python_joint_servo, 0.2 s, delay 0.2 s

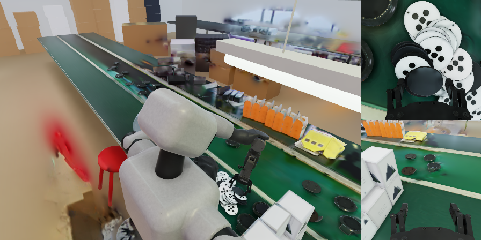R joints -41 18 71 -119 32 28 71, 259 -443 225, 90 34 -28, 35 -94 -1, 72. L joints -93 -1 139 -42 -49 -38 -79, 438 58 27, -37 -4 -93, -40 91 12, 71. Camera -211 -349 868, 50 70 -52, 81 -58 0
right.servo_j([-0.709, 0.309, 1.247, -2.077, 0.553, 0.484, 1.242])
right.gripper.move(0.072)
left.servo_j([-1.621, -0.013, 2.434, -0.727, -0.853, -0.670, -1.379])
left.gripper.move(0.071)

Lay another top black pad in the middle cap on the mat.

left.servo_j([-1.607, -0.002, 2.398, -0.728, -0.822, -0.659, -1.390])
left.gripper.move(0.072)
